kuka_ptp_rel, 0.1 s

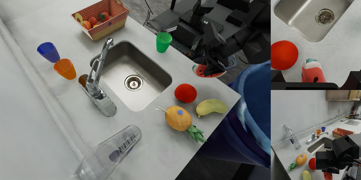R joints 45 119 98 -66 30 97, 330 258 83, 39 -33 -86, -78 -62 -12, 41. Camera 757 289 515, -30 -33 -89, -74 67 0

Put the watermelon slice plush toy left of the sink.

PTP_REL {A1 -0.03, A2 0.21, A3 -1.25, A4 1.65, A5 0.00, A6 -0.04}
GRIP(0.0)
